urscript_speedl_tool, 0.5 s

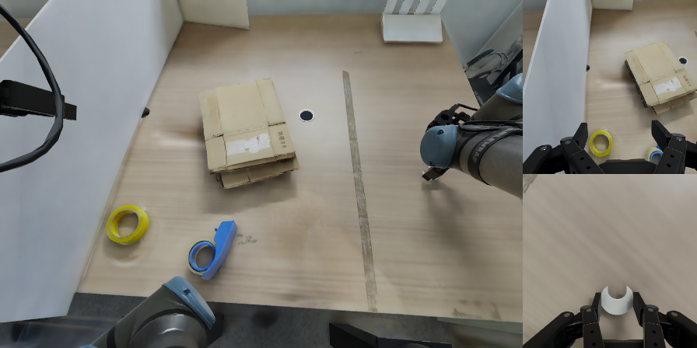R 468 647 319, 0 100 -1, 76 1 65, 46. L -331 262 241, 3 88 48, 100 2 -9, 88. Camera 677, -4 89 45, 100 5 0

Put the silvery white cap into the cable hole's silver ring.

speedl(in_tool([0.006, 0.001, -0.021, 0.00, 0.00, 0.02]), a=5) # right
rq_move(127) # right
speedl(in_tool([0.000, 0.000, 0.000, 0.00, 0.00, 0.00]), a=5) # left
rq_move(0) # left
